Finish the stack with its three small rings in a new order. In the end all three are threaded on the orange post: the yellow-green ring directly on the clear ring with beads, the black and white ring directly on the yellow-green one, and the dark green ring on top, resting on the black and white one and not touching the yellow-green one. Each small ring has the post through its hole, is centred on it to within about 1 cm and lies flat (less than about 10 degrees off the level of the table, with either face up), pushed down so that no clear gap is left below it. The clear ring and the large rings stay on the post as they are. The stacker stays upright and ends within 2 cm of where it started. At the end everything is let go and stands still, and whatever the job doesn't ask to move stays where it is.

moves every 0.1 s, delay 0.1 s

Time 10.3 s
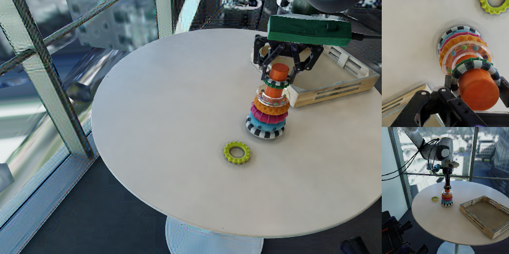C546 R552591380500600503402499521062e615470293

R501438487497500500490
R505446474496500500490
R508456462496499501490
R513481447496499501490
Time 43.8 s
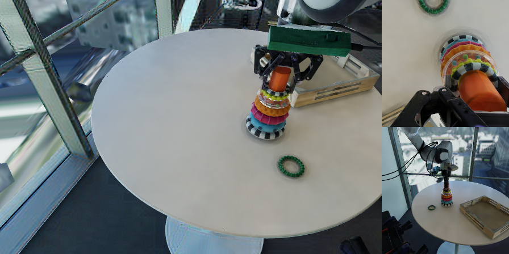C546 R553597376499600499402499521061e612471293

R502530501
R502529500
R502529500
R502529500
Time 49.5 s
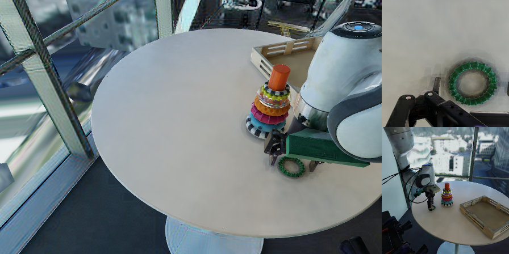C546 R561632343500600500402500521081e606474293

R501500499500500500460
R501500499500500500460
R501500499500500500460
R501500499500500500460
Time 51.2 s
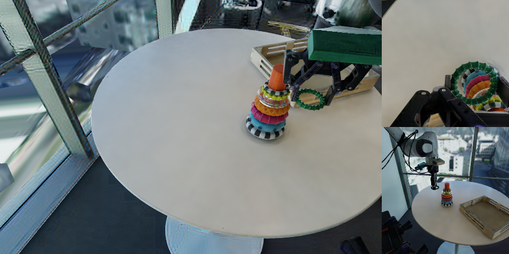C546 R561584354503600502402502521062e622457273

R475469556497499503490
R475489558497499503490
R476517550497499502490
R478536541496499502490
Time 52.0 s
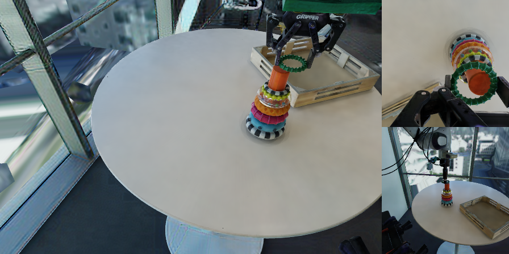C546 R556579374504600499402504522062e616464284

R488507512500499504490
R489504511500499504490
R489505510500499504490
R490506509500499504490
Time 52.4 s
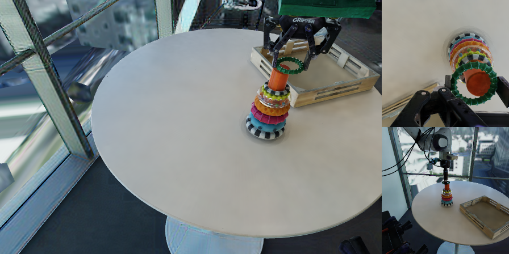C546 R555581375503600500402503521062e615465286

R491506508500499504490
R493506505
R495504503
R497501500
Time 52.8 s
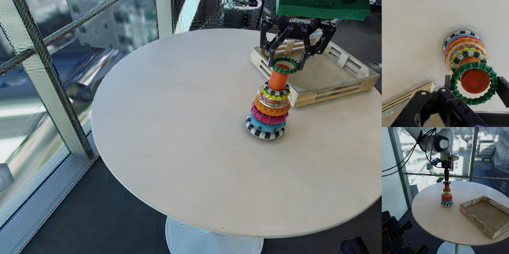C546 R553582377501600500402501521061e615466287

R497499499
R499498498
R500498498
R501499498
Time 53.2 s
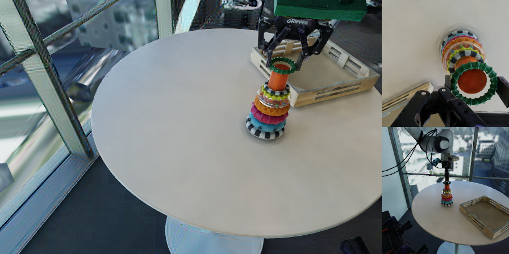C546 R552582378500600500402500520061e614467288

R502499498
R502499498
R502499498
R501499498
R501499498
R501499498
R501499498
R502499498
R502499498
R502499498
R501499499
R501503500
R500506501
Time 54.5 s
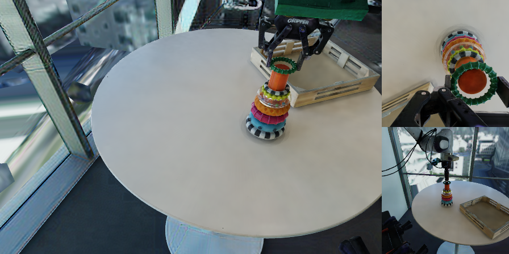C546 R553582377500600500402500520061e615466288

R500506502
R499508503
R499510504
R498511504
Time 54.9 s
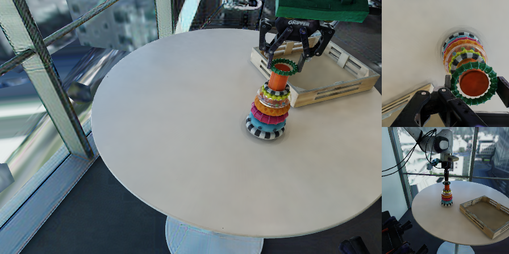C546 R553583376500600499402500520061e615466287

R498513504
R498514505
R498515504
R498517504
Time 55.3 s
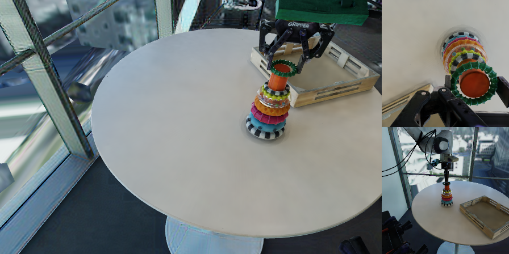C546 R553584377500600500402500520061e615466288

R499520503
R498518504
R498517505
R498515505
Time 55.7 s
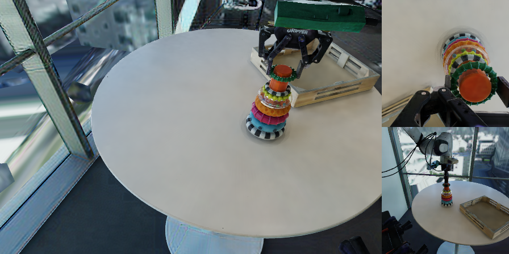C546 R553587376500600499402500520061e614467288

R498513505
R498514505
R498514505
R498513505
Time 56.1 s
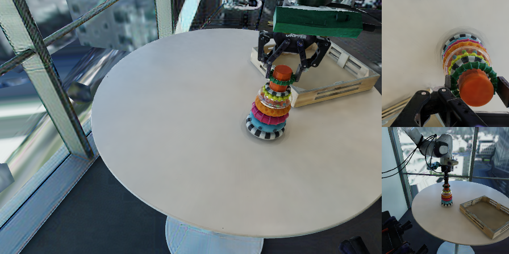C546 R553589376500600499402500520061e614468289

R498514506
R498515506
R498514506
R498515505
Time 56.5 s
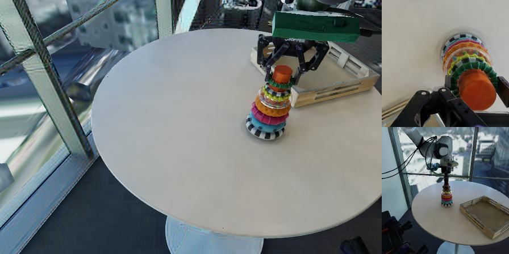C546 R553591376500600499402500520061e613468290

R498515505
R498514505
R498514505
R498514505
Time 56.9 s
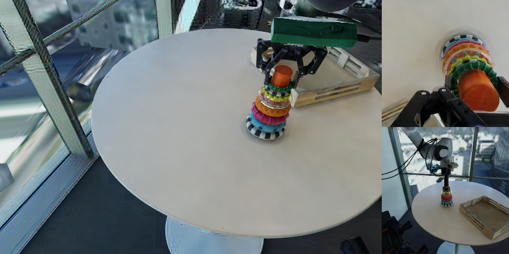C546 R553594376500600499402500520061e613469291

R498515505
R498516505
R499517504
R500519502
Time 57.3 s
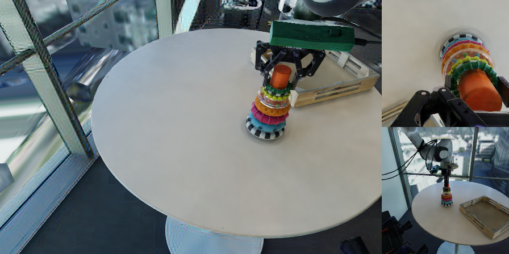C546 R553595377499600500402499520061e612470291

R500521501
R501524501
R501526500
R501529500
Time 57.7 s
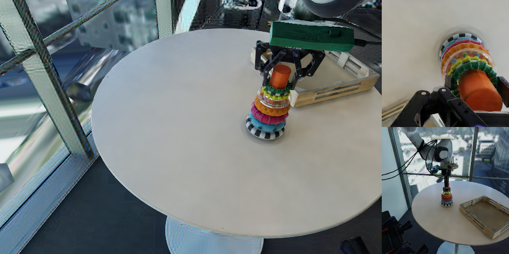C546 R553595377499600500402499520061e612470292

R500500500500500500490
hold
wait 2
R500501500500500500527
R500501500500500500527
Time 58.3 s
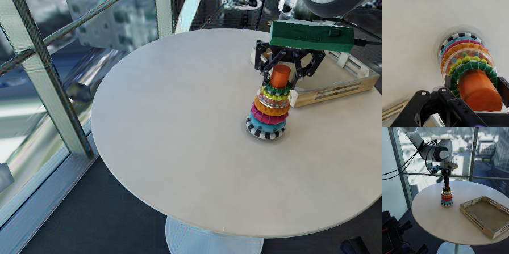C546 R553595377499600501402498520061e612470292

R500501500500500500527
R500500500500500500520
R500491500500500500511
R500483501
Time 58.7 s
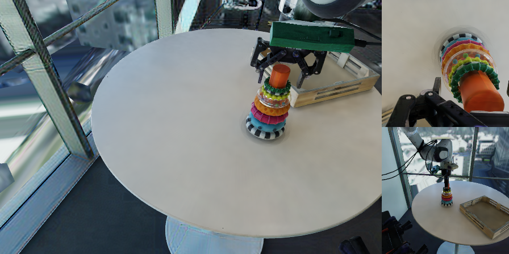C546 R553595377499600500402499520087e613470291

R500466500
R500451499
R501446499
R500446499
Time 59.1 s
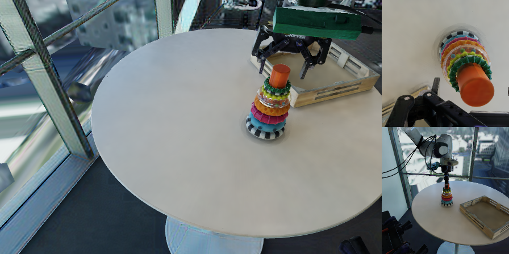C546 R553587377498600501402498521088e614467288

R500458499
R500470499
R500484500
R499493501
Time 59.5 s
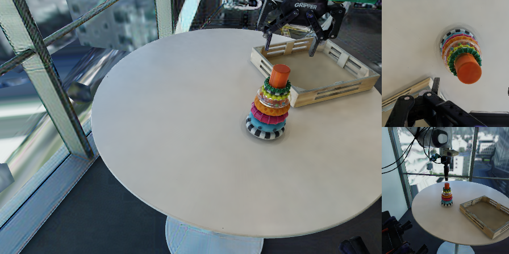C546 R553574377498600502402497521088e617463284

R499500501
R499504502
R499503502
R499503502
R499503502
R499503502
R499503502
R498503502
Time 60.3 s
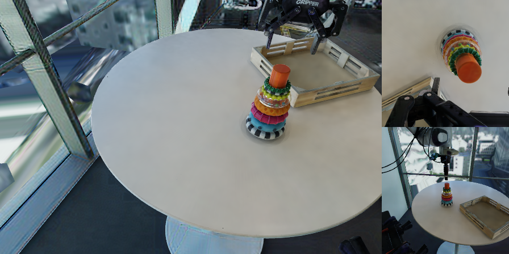C546 R553573376498600502402498521088e618463283

R498502503
R498501504
R498500503
R499499502
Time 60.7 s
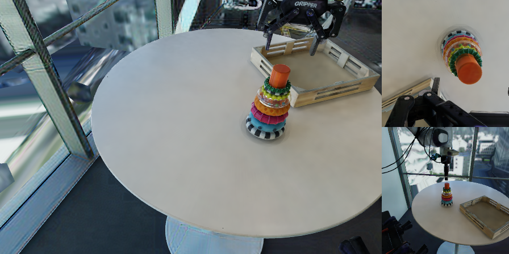C546 R553574377499600500402499521088e617463284

hold
hold
hold
hold
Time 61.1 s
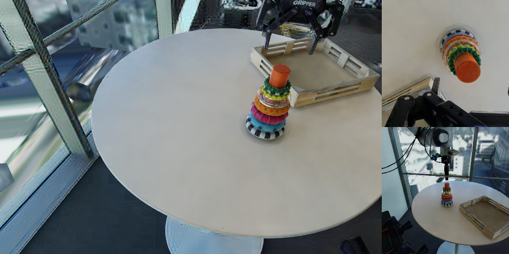C546 R552574377499600500402499520088e617464284

hold
hold
hold
hold
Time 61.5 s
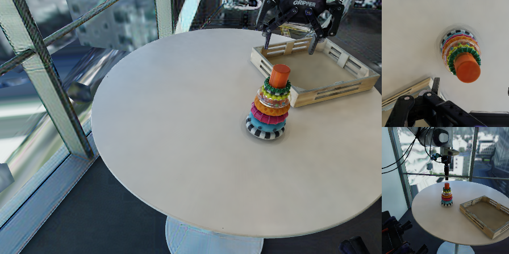C546 R552574377499600500402499520088e617464284

hold
hold
hold
hold
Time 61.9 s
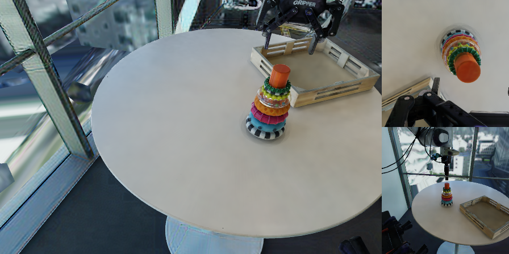C546 R552574377499600500402499520088e617464284

hold
hold
hold
hold
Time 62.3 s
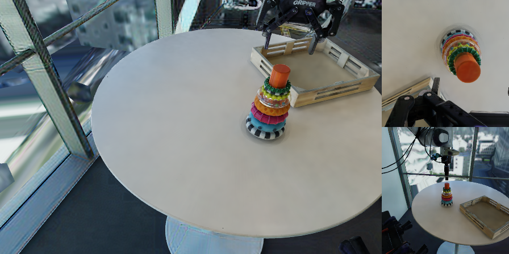C546 R552574377499600500402499520088e617464284

done
